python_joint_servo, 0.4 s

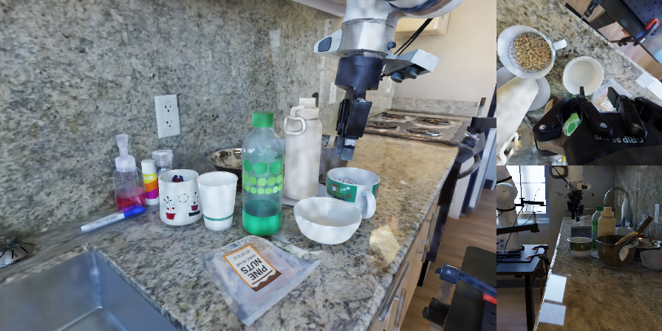R joints 1 -18 -13 -150 6 132 -48, 400 -53 185, 0 16 -99, -53 84 13, 48. Camera 207 445 330, 62 -72 -32, -76 -65 0
arm.servo_j([0.010, -0.307, -0.221, -2.624, 0.111, 2.301, -0.844])
arm.gripper.move(0.048)

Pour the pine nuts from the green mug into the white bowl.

arm.servo_j([0.018, -0.288, -0.414, -2.613, 0.190, 2.282, -1.337])
arm.gripper.move(0.043)
